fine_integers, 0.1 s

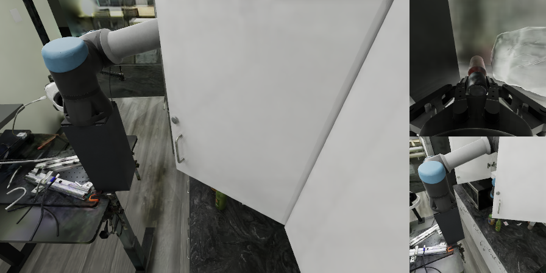R 708 134 562, 94 26 -21, 26 -96 0, 37. Camera 356 -639 1037, 5 77 -64, 100 -7 0
70801,13386,56235,-23051,-3068,-18542,3712

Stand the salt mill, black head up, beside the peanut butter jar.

70255,13169,58084,-23018,-3083,-18595,7
